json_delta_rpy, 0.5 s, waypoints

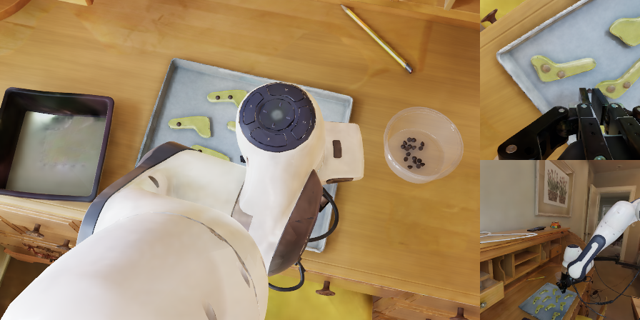R 602 -68 44, 16 -12 -98, 62 79 0, 6. Camera 323 -14 843, 36 3 -93, 8 -100 0

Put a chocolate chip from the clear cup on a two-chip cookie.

{"arm": {"position": {"x": -14.3, "y": 5.1, "z": -11.1}, "rotation": {"roll": 0.1, "pitch": 0.2, "yaw": 3.1}, "grip": 0.00}}
